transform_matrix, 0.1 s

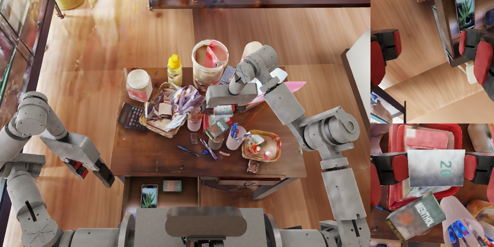R 566 -130 128, 21 1 -98, 8 -100 0, 63. L 249 393 136, -27 -14 -95, -34 -91 23, 106. Camera 14 46 1226, 40 -1 -92, 0 -100 1
right matrix: 0.974 0.083 0.210 0.566 0.082 -0.997 0.014 -0.130 0.210 0.004 -0.978 0.128; gripper: 0.063
left matrix: 0.903 -0.337 -0.266 0.249 -0.383 -0.913 -0.143 0.393 -0.195 0.231 -0.953 0.136; gripper: 0.106

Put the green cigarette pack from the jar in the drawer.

right matrix: 0.969 0.083 0.233 0.565 0.082 -0.997 0.012 -0.132 0.233 0.007 -0.972 0.148; gripper: 0.052
